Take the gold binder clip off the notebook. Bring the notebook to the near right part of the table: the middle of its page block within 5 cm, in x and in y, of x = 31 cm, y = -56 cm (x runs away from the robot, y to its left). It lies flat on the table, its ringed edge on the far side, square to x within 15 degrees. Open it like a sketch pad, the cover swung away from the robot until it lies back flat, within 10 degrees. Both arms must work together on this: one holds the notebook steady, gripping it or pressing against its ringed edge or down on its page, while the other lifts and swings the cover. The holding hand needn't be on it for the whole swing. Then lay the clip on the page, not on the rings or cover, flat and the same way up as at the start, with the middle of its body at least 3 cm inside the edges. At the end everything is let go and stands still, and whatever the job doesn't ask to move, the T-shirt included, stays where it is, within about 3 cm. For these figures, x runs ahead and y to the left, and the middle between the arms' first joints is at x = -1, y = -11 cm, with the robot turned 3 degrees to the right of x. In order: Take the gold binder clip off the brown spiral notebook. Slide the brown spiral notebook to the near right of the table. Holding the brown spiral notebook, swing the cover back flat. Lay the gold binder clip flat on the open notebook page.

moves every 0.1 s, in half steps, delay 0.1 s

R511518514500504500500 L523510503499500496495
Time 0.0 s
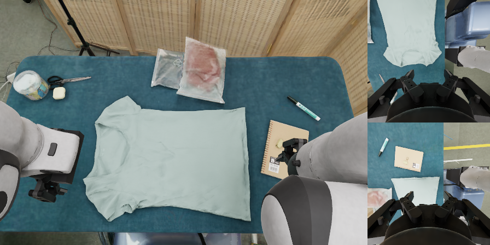C569 R558639265498600501492501400085e550555148 L435642272499600498492498400085e425555156

R523536530500508500500 L544520505500500492495
R542564552500514500493 L578536509501498485487
R551576564500516498493 L593544512500498484491
R557582571500518498490 L605550513500498482483
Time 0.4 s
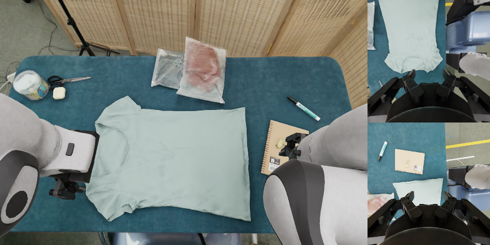C569 R564649272498600501484501401080e551552158 L446647273506600498492498400074e424554160

R555582572498520498494 L608550515500496480490
R557582573500518498491 L610548514500498480483
R557582573500518498495 L607548513500498480491
R557584571500518498492 L610548514500498480482
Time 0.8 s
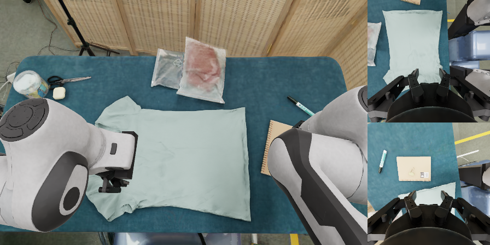C569 R576666287499600501470501405068e554548184 L469658275521598498493499400055e424550172

R557584571500518500495 L608550515500498480490
R555584572500520500491 L610548516500498480482
R553586570500518500495 L612548516500498480490
R542582558498514498494 L610548516500498480481
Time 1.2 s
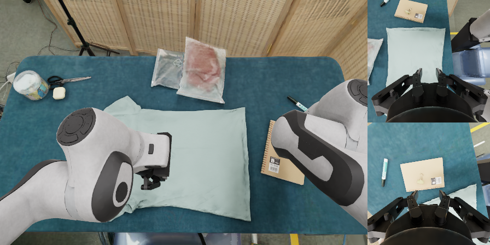C569 R588685301500600501457501410058e560553209 L491668278535594498495499400036e429548188

R533576546500512500500 L610548514500498480490
R515558523 L610548516501498479481
R506546507 L610548516501498477489
R498522498 L600544517500498480483
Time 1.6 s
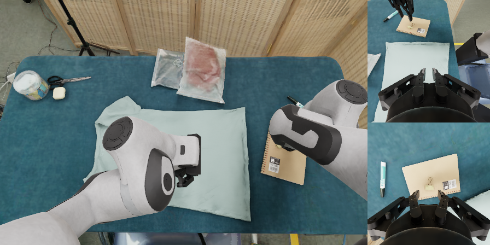C569 R593700309500600500450500413054e564560225 L514678280548588498496500400016e440550205

R498506502 L589540515500498482492
L566526512501498487489
L549520508502498491500
L521508503
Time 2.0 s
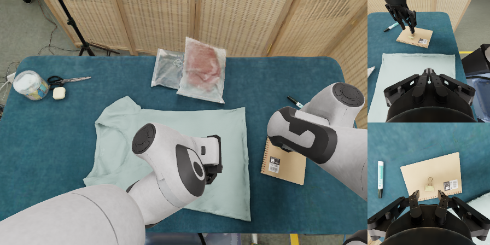C569 R593701309500600501450501413054e564561226 L531686282557582499497500400002e450555217

L507502503
hold
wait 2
R500518498500512500500
R499536494500524500500
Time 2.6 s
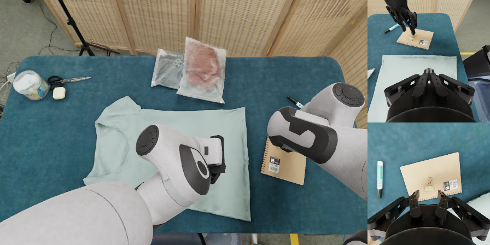C569 R593702309500600500449500414054e564562227 L533686283558581499498501400001e452556218

R501550496500518498500
R502550500500508498500
R500532502500504500494
R501520504502502500494
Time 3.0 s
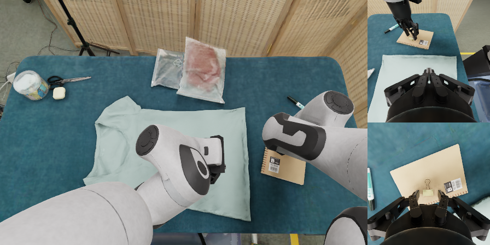C569 R593711308500600500440500420053e565565232 L533686283558581499498501400001e452556218

R500506502502500500460
R500502500500500500460
R500502500500500500460
R500502498500500500464
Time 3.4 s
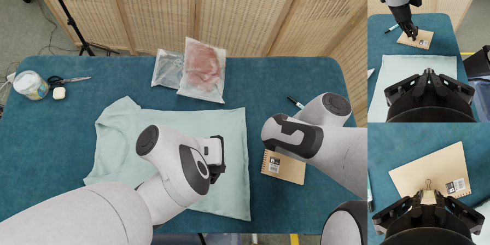C569 R593712308500600500440500420032e565566233 L533686283558581499498501400001e452556218

R500504498500500500470
R500504498500500500470
R500502498500500500470
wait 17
R500478498500492500490
R500454498500484500490
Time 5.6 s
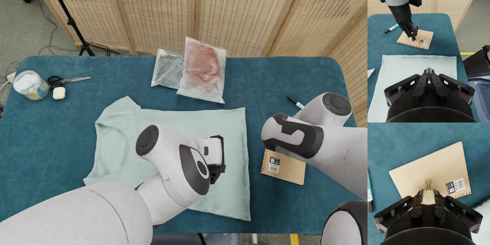C569 R593712308500600500441500419029e565566232 L533686283558581499498501400001e452556218

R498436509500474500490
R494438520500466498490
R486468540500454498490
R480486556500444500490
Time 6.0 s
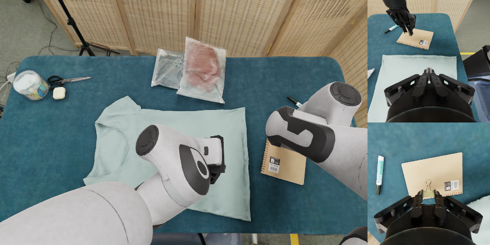C569 R592702311500600501461501408027e565562228 L533686283558581499498501400001e452556218

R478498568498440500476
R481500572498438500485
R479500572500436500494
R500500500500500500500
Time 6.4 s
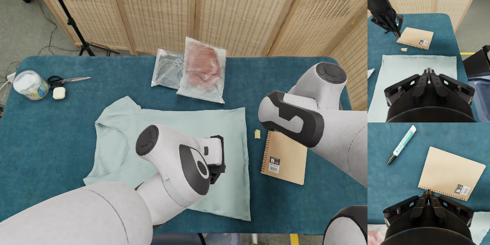C569 R586701324500600500507500400001e566566233 L533686283558581499498501400001e452556218

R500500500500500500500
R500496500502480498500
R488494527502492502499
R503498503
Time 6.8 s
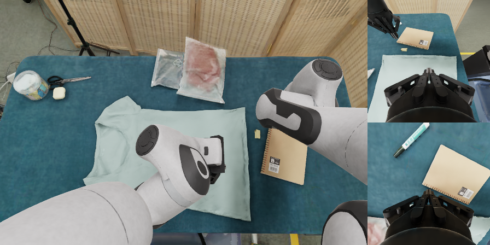C569 R585702326499600501514501401001e566568234 L533686283558581499498501400001e452556218

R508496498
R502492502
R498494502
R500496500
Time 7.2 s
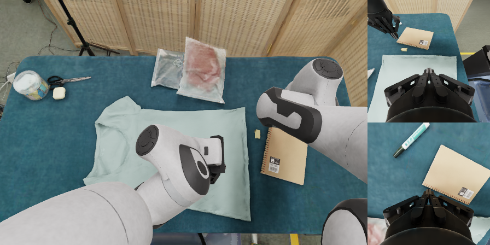C569 R585702326499600501514501401001e567568234 L533686283558581499498501400001e452556218

hold
hold
hold
R486498493500508498516
R470500484500516498516
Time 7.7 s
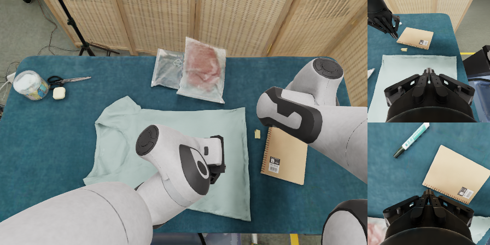C569 R585702326499600501512501401002e566567234 L533686283558581499498501400001e452556218

R453500474500520498538
R451500472500522498529
R464500477500518498533
R474498485500512500525
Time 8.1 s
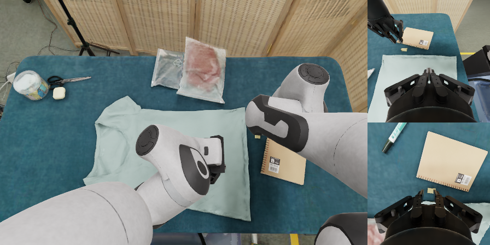C569 R576702321500600500497500400033e562565232 L533686283558581499498501400001e452556218

R490500492502506500517
R499500496502502500508
hold
hold
